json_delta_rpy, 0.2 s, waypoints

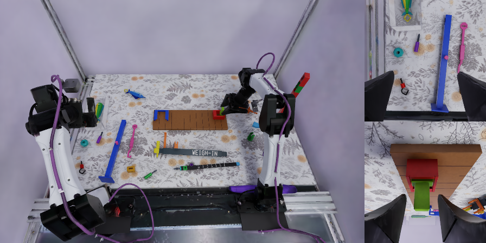R 442 -211 74, 0 28 -96, -100 2 1, 45. L 258 380 263, 73 0 -68, 1 -100 0, 88. Camera -199 42 899, 57 -4 -82, -3 -100 2

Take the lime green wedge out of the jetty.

{"right": {"position": {"x": -0.1, "y": 0.1, "z": 3.0}, "rotation": {"roll": -0.3, "pitch": -0.4, "yaw": 0.1}, "grip": 0.51}, "left": {"position": {"x": -0.3, "y": -0.3, "z": -0.2}, "rotation": {"roll": 0.0, "pitch": 0.1, "yaw": 0.0}}}
